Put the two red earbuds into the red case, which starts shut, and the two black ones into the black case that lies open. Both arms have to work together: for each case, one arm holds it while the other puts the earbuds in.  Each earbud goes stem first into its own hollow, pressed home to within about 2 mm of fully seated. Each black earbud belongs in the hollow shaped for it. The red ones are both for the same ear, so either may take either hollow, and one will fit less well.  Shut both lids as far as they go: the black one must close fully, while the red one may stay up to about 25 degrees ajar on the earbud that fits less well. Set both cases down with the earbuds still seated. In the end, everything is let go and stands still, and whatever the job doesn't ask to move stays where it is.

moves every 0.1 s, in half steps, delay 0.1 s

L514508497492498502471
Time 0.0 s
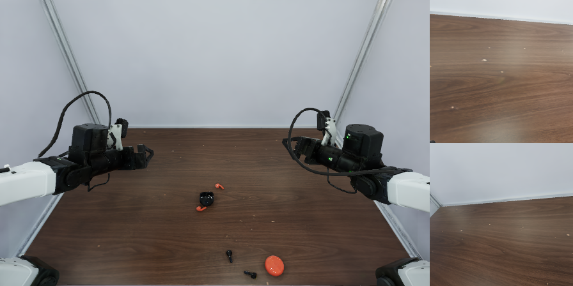C539 R561608384451522584584539539094 L442619382534549580593473476094

L526516491484498503471
L557534482464494506481
L583540480450492508500
L601548474438486509500
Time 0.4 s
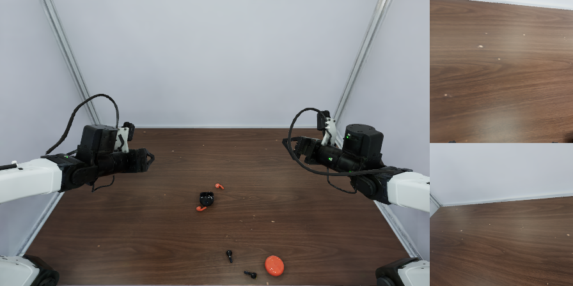C539 R561608384451522584584539539094 L447623380534558574594473478066

L602564464427482513500
L594576456421478517500
L590580450417478518500
L588580446417476520500
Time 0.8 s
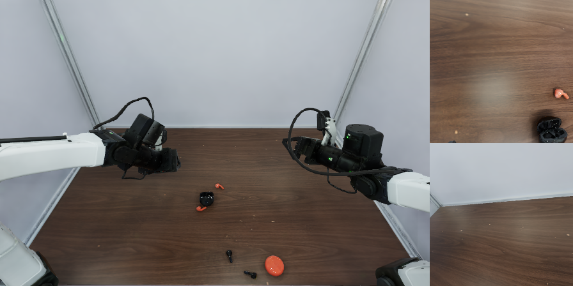C539 R561608384451522584584539539094 L468631377529580553595472489066

L589578440415478520500
L587574432415480518500
L583570428415482518500
L559552431427486515500
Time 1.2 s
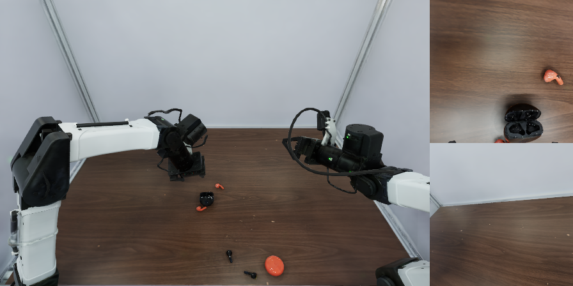C539 R561608384451522584584539539094 L486641374519595523598479506066

L539538436439488513500
L507518442457492512500
L494500454472494509500
L490494466482496505500
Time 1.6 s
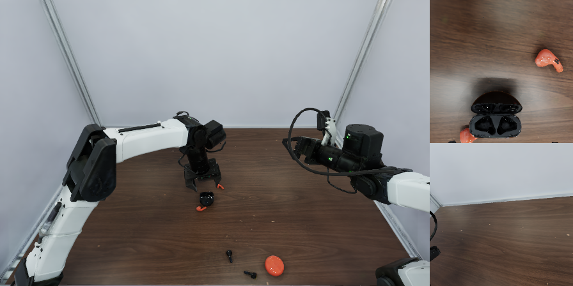C539 R561608384451522584584539539094 L494648370514599501598486515066

L493494474486498503500
L497492480490500502500
L499492482492500502500
L499496486494500502500
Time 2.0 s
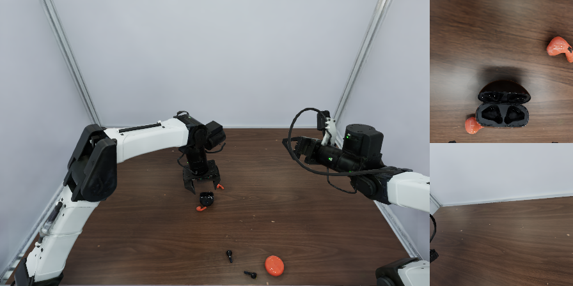C539 R561608384451522584584539539094 L493647368513599497598488517066

L498498490
L498500494
hold
hold
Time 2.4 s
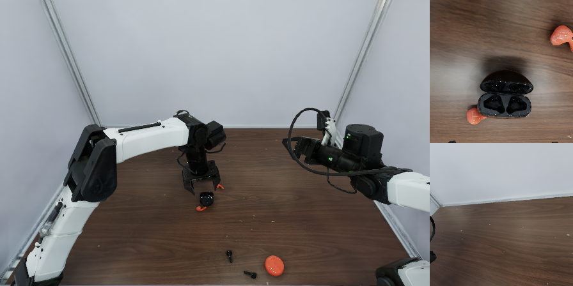C539 R561608384451522584584539539094 L493646366512599494598489517066

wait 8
L504516504500500498500
L506530506498500498500
L508542506
L506548502
L504544500496502498500
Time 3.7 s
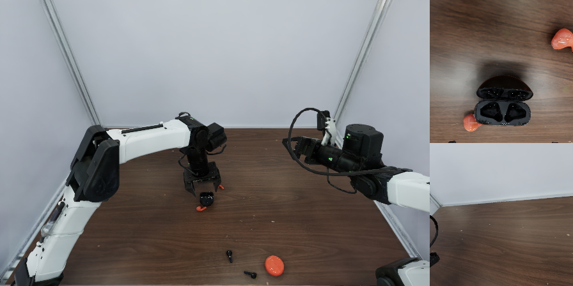C539 R561608384451522584584539539094 L494649366512599494598489517066

L502534498
L504528500
L502522498
L502522498
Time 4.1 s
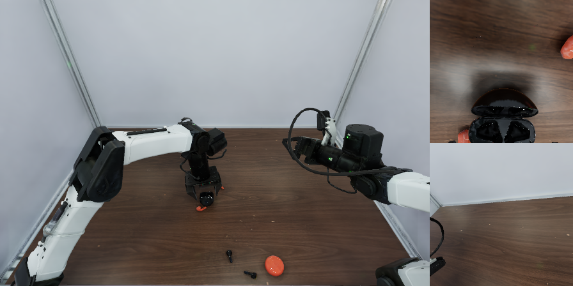C539 R561608384451522584584539539094 L494653366513599493598488517066

L500526498
L500528496
L498524496
L498518496
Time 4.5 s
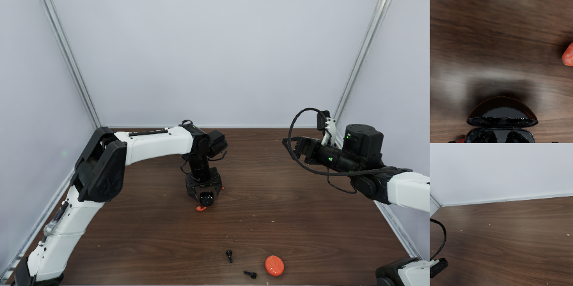C539 R561608384451522584584539539094 L495656367513599493598488517066

L498512498
L498510496
L496510496
L496510496
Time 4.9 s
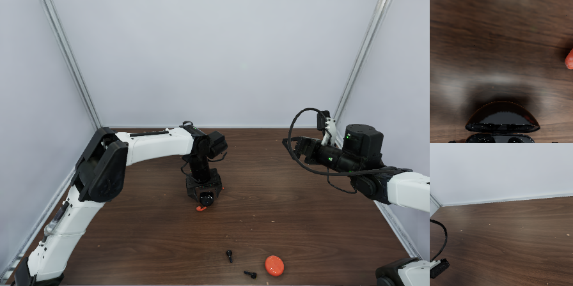C539 R561608384451522584584539539094 L495656367513599493598488517066

L496508496
L498504498
hold
hold
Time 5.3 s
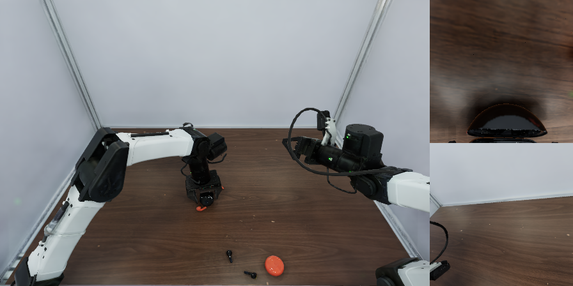C539 R561608384451522584584539539094 L495658366513599492598488517066

hold
hold
L500498500500500500495
L500498500500500500495
L500498500500500500492
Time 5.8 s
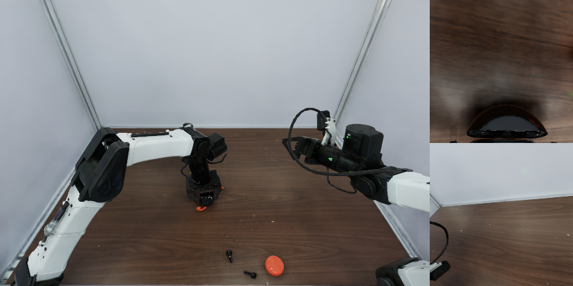C539 R561608384451522584584539539094 L495658366513599492598488517063

L500498500500500500492
L500498500500500500492
L500498500500500500492
L500498500500500500492
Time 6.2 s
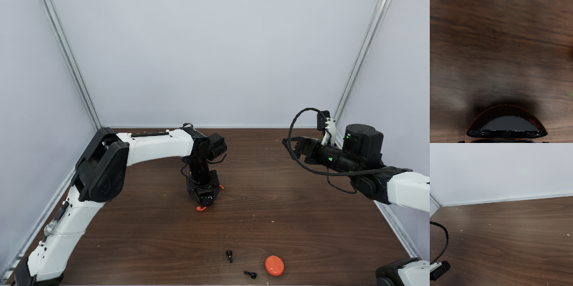C539 R561608384451522584584539539094 L495658366513599492598488517052

L500498500502500500492
L500498502502500498492
L500498502502500498495
L498498502500500500495
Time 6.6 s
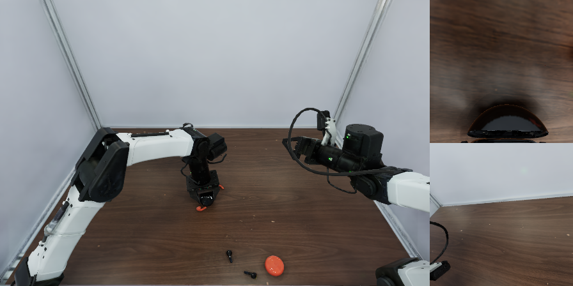C539 R561608384451522584584539539094 L495658366513599492598488517049

R486504495502496502460 L500480500502502498506
R470506489504494504460 L498464500504502496500
R437516477508486506460 L492422506513508487500
R407520468512480511482 L485380511523514477500
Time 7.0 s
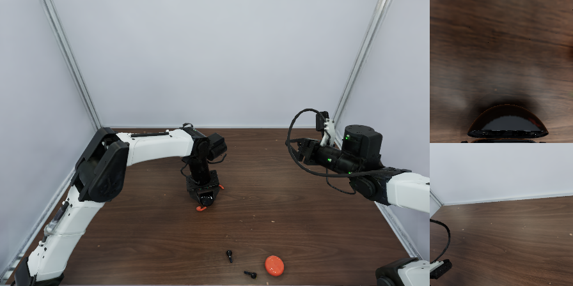C539 R560609384450522584583539539056 L495658366513599492598488517049

R388522463515476515488 L479336519540522462500
R382514463519476519500 L479306533552526448500
R380502463523476523500 L478308541557530442500
R379492465525476525500 L482322545557530442500
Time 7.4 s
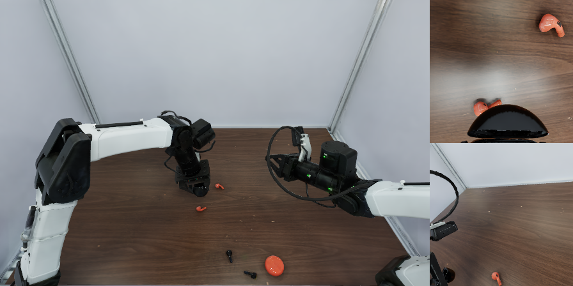C539 R540618376435520574574540554039 L489639365526596503596473504049

R379488465527476527500 L494364538548528454500
R380486463527476529500 L501400528538524464500
R377482465527478531500 L511434521525518475500
R375472466527478533500 L513458515517512483500
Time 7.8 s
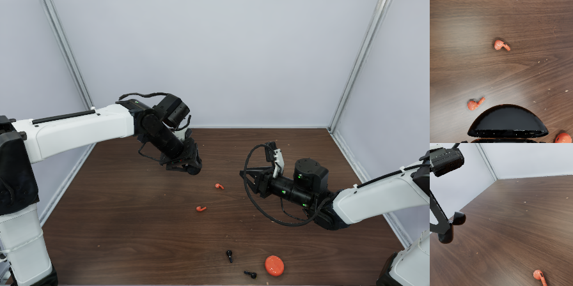C539 R520626369423512563562541567039 L485621368546587518589456487049

R378452487527482533500 L511468513513506489500
R384444503525486533500 L510470510510504490500
R411442520519492527500 L508470510508502490500
R435450525513498521500 L508470510508500490500
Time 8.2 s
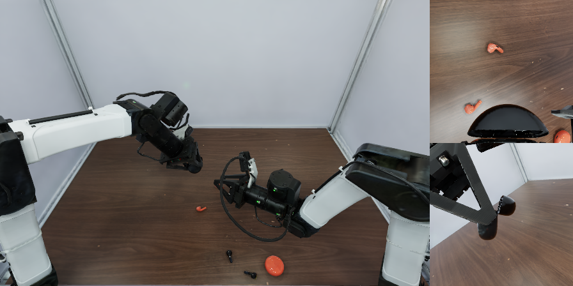C539 R500627366416501554549540577039 L485620369549586518587454482049

R467462519507500514500 L506470510508500490500
R483470511506502510500 L504474510506500492500
R492480504504502508500 L502482506504500496500
R494484504504502506500 L502492504
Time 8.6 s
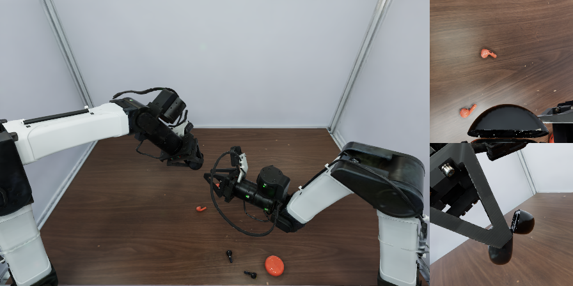C539 R494624368415495553547540579039 L486617370552583521585452481049

R494484504504502506500
R494484504504502506500
R496484504502502506500
R496486502
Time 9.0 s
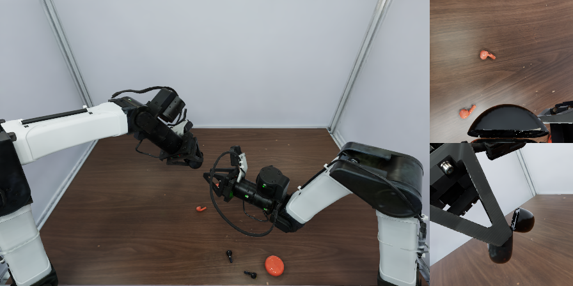C539 R494623368416493553547540579039 L486617370552583521585451480049

R500492500
L500508498
L498510496
L498510498
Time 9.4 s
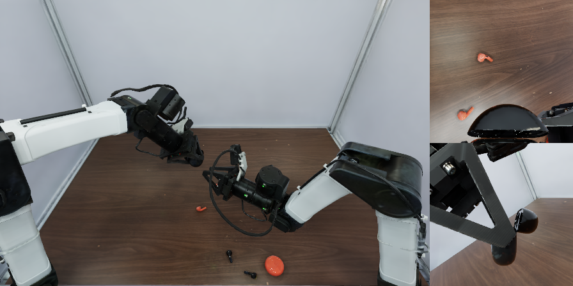C539 R493622369416492554547540579039 L486615370553582522585451480049

L498510498
R494498504 L498510498
R488496509502500500500 L500508498
R475494517 L500508500
R469500523 L500508500
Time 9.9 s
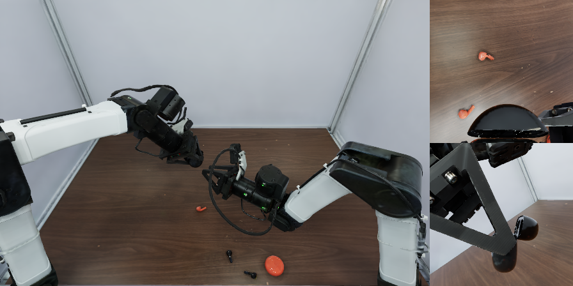C539 R492620369416490554546540579039 L486616370552582521585451480049

R473510519 L500506500
R477518515496500494500 L500504500
R481522513496500494500
R479522513496500494500
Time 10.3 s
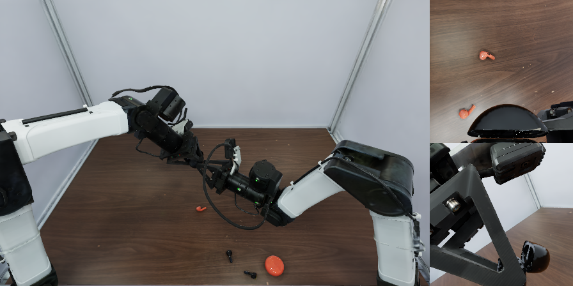C539 R488617372417487554545540580039 L486616370552583521585451480049

R479522513496500492500
R486520509496500492500
R486518507496500492500
R486520509496500494500
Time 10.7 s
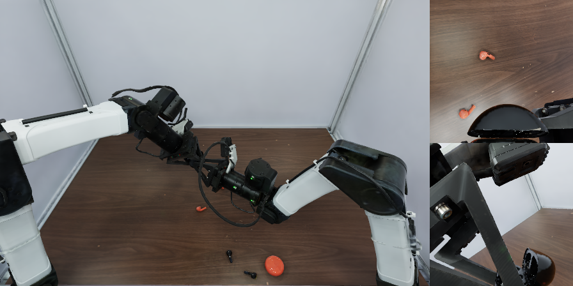C539 R486617374417487554545540580039 L486616370552583521585451480049

R486522509496500494500
R488522507496500494500
R494518504496500494500
R496516502496500494500
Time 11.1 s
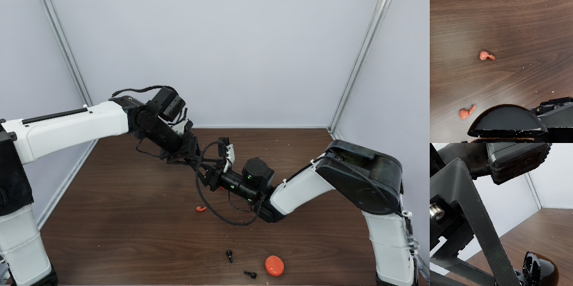C539 R484618374416487554545540580039 L486616370552583521585451480049

R498516502496500494500
R496516502496500494500
R498514502498500494500
R498510502
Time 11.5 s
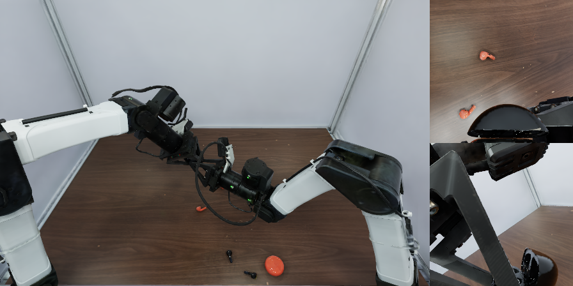C539 R484619375416489554546540579039 L486616370552583521585451480049

R500508502
R500506500
hold
hold
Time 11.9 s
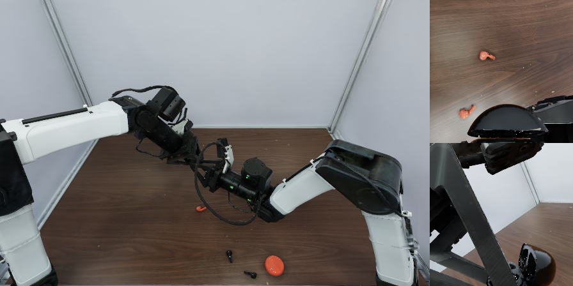C539 R484620375416491554546540579039 L486616370552583521585451480049

hold
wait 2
R500498500500500500492
R500498500500500500492
R500498500500500500484
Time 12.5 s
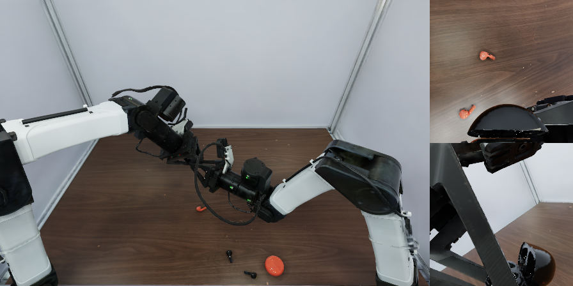C539 R484620375416491554546540579034 L486616370552583521585452480049

R500498500500500500484
R500498500500500500484
R502498502500502500487
R502498502500502500492
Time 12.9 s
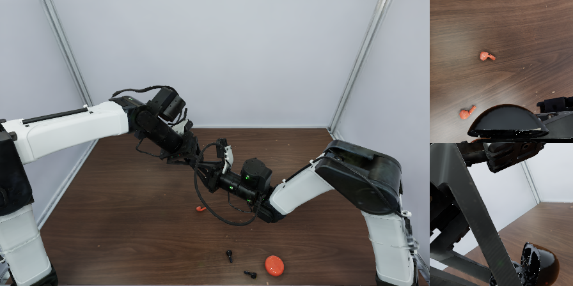C539 R484620374416491553546540579020 L486617370552583521585452480049

R502500502500500500492
R502500502500500500492
hold
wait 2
L500500500500500498514
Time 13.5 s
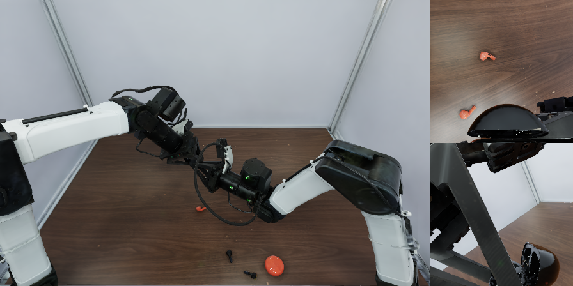C539 R484620374416491553546540579019 L486617370552583521585452480049

L500500500500500498514
L500500500500500500511
hold
hold
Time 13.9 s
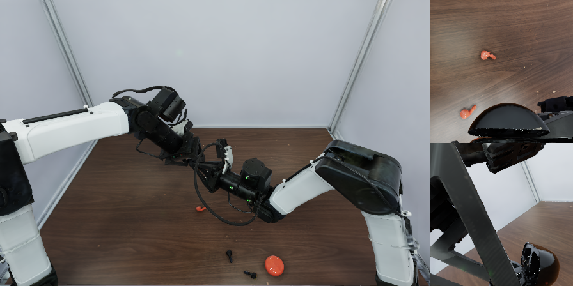C539 R484621374416491553546540579019 L486617370552583521585452481062

hold
L496490498
L490482496
L481468487500498500500
L473454479
R504492510508500500490 L484466457494490506495
R505488520514498501490 L497480440491484512495
R512478547530494499490 L522516419487476519492
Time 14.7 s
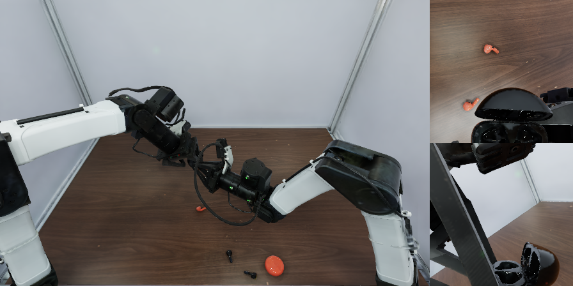C539 R484620375416491553546539579019 L484616368550585520587453483060

R517468571546490500490 L540550402481470527492
R522450589558490503490 L545576392477466533492
R524432589566486505490 L543598394472460539492
R516446557556484500490 L536612409472454541492
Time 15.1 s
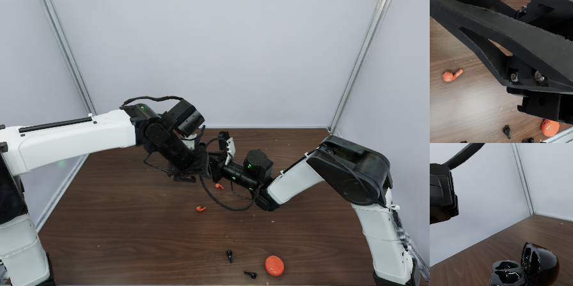C539 R487618387415484550546525585019 L494620352541590516591460492049

R507466530546482498490 L534606415476450541492
R500482506530486497490 L540588418480450537492
R496492494518490499490 L544578416482452535492
R496496492510494498490 L542574418482454535492
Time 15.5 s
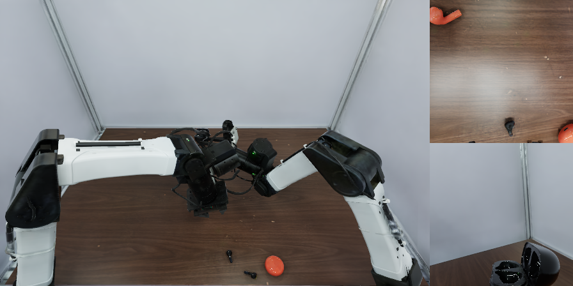C539 R488612394412475541541507591019 L503638337520598508597479511038

R500496496506496500490 L534578419482456537492
L517562437485462533493
L504544452489468530500
L487520473493476522500
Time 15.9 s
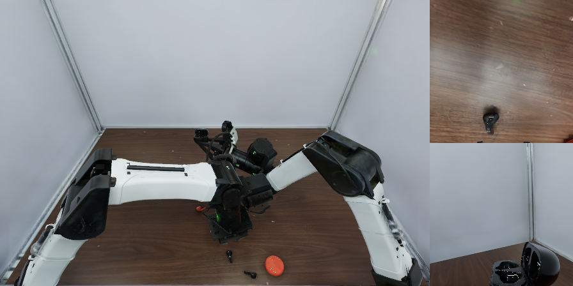C539 R488612393411474538539504592019 L513650325507600502596493527028

R502500504 L483502485495482514500
R502500506 L478496493497488512500
R502502504 L480496495498492510500
L482494497500494510500
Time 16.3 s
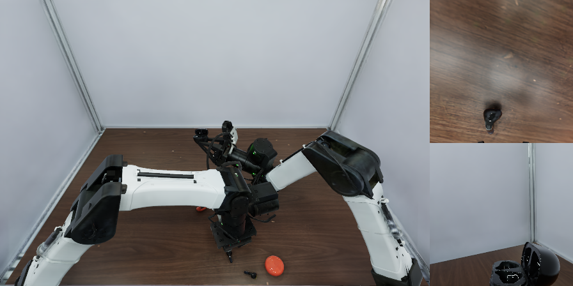C539 R488611393411473537538503592019 L514652323503600501594497533027

L484494497500496508500
L486496497500496508500
L488500499
L492500502
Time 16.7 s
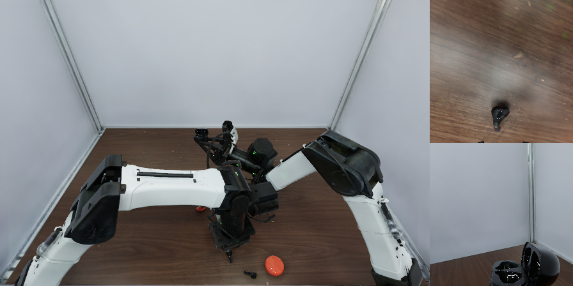C539 R488611394411473538538503592019 L512652322501600500594499535027

L498502502
hold
L502504502
L500504502
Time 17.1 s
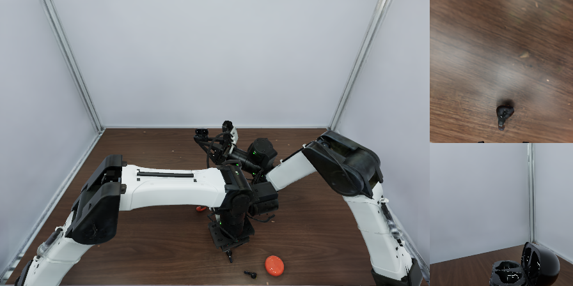C539 R488611394411473538538503592019 L511651322499600500593501536027

hold
hold
L500514504502508498500
L500526504502516498500
L500536504500518498500
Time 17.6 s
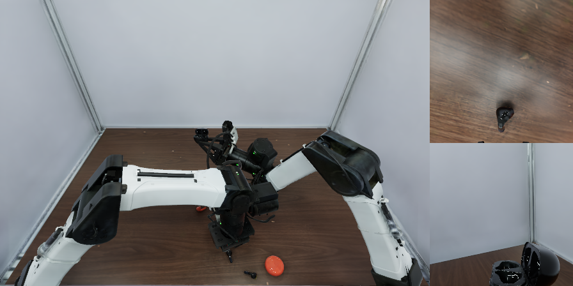C539 R488611394411473538538503592019 L511652322498600500594501535027

L502536502500518498500
L506532502500516496500
L506530502500512498500
L504530502500512498500
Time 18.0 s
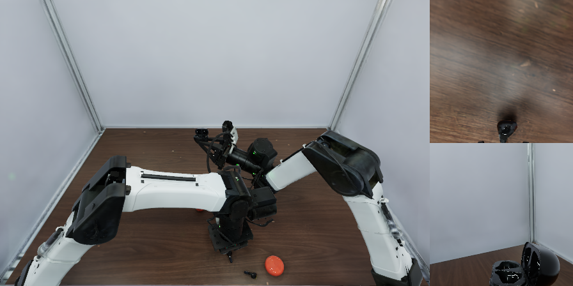C539 R488611394411473538538503592019 L511655322498600500595501530027

L504530502500508498500
L502530502500508498500
L502526502
L502520502
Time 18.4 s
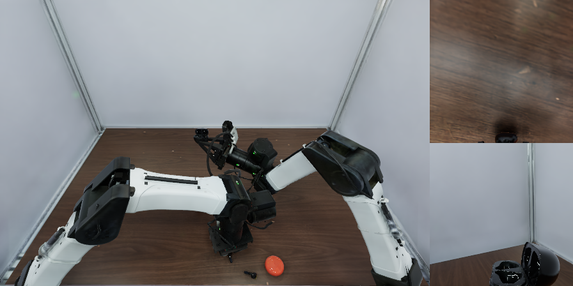C539 R488611394411473538538503592019 L511659322499600500596501528027

L502516502
L500512502
L500512502
L498512500
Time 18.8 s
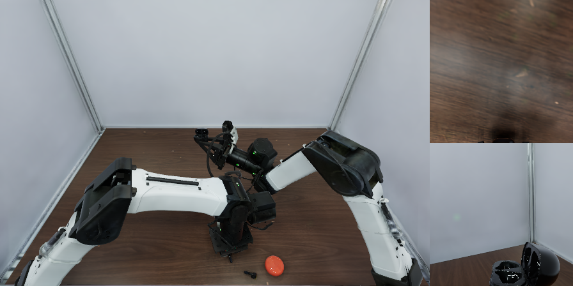C539 R488611394411473538538503592019 L511660322499600501596501527027

L498510500
L500506502
hold
hold
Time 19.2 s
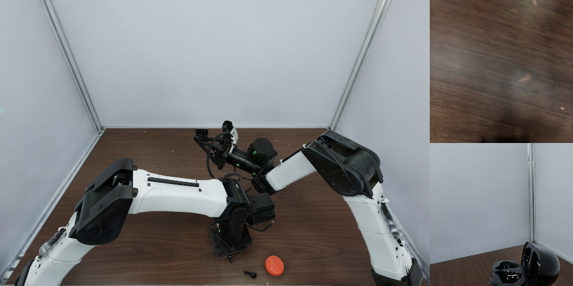C539 R488611394411473538538503592019 L511661322499600501597501525027

hold
hold
L500498500500498500495
L500498500500498500495
L500498498500498500494
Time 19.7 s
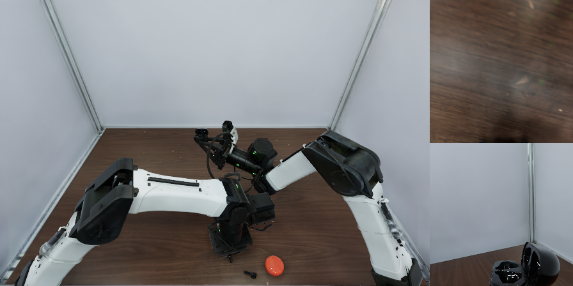C539 R488611394411473538538503592019 L511661322499600501597501525024

L500498498500498500494
L500498498500498500494
L500498498500498500494
L500498498500500500494
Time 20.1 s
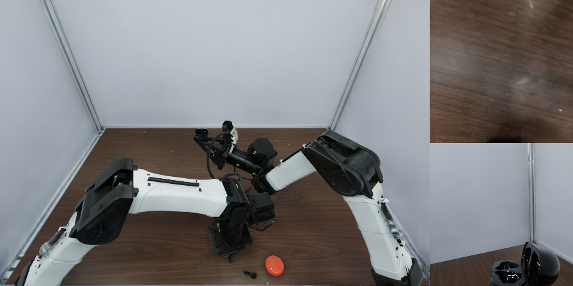C539 R488611394411473538538503592019 L511661322499600501597501525016

L500498498500500500494
L500498500500500500494
L500498498500500500495
L500498500500500500507
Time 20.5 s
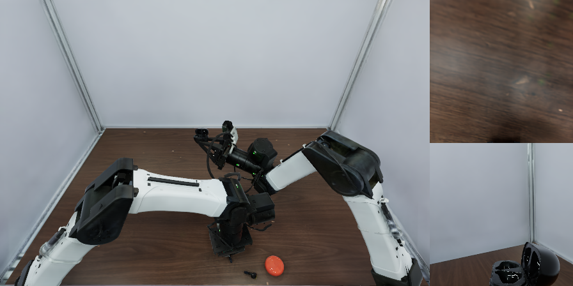C539 R488611394411473538538503592019 L511661322499600501597501525015

R492498498498494500490 L498484502
R484498493498486502490 L498468504502502498500
R469494487498472504490 L487436523514508495500
R455488482496462506490 L478404543524514491500
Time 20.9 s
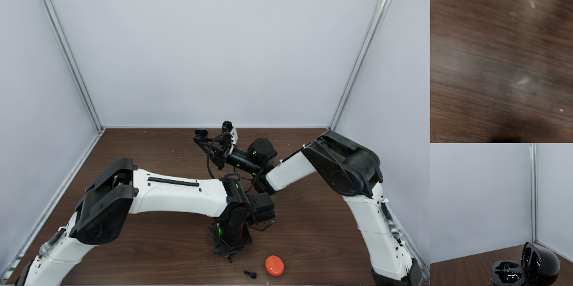C539 R487612393410474535536503593019 L511661322499600501597501525015

R455482484498462508490 L465372573541524484500
R463480482498464506490 L452352594553530478500
R477484487498476504490 L447352608561536477500
R486488491498484504490 L453358616567540475500
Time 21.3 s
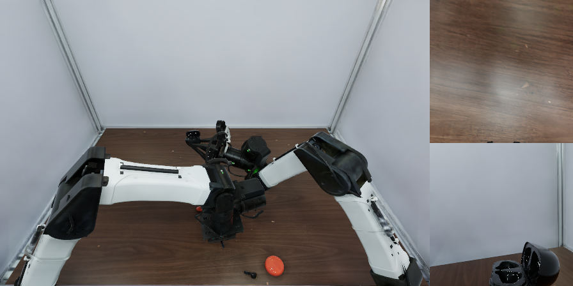C539 R481612390406472520520505598019 L504648330504599515598494517015

R492488496498492502490 L461366618569542473500
R496486502 L463370618571544475500
R496484504 L467366619571544473500
R496484504 L471358619573544473500
